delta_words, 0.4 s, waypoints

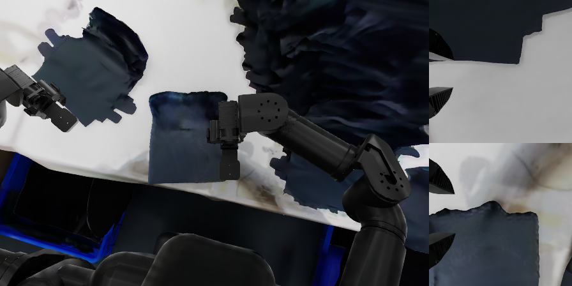R 30 947 241, 0 99 10, -100 0 -3, 50. L -476 945 337, -17 98 14, -65 0 -76, 36. Camera 992, 0 97 23, 100 0 0

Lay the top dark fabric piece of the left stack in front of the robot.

R right 6 down 7 near 1 cw 2 close 1 L right 12 down 7 away 12 tipaway 1 cw 4 open 1
